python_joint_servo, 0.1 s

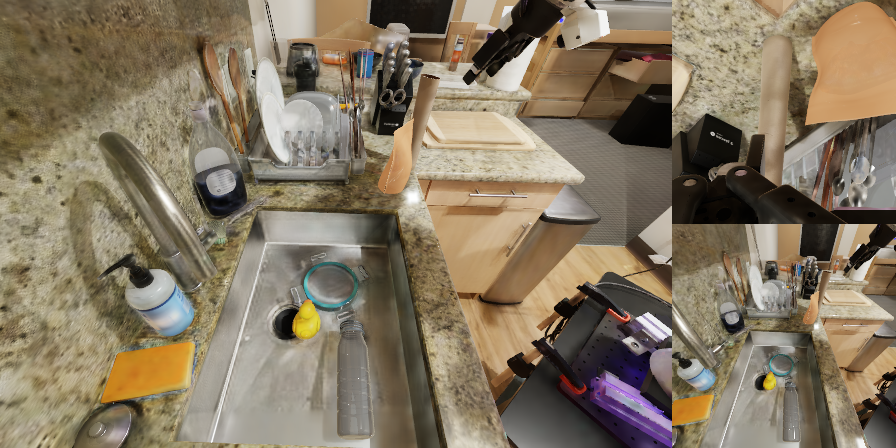R joints -3 -10 1 -127 2 145 -7, 611 -20 317, 48 0 -88, -3 100 -2, 88. Camera 280 615 483, 57 -44 -69, -60 -80 2
arm.servo_j([-0.051, -0.173, 0.014, -2.210, 0.038, 2.533, -0.118])
arm.gripper.move(0.088)

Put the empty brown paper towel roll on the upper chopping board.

arm.servo_j([-0.077, 0.002, -0.008, -2.076, 0.097, 2.737, -0.158])
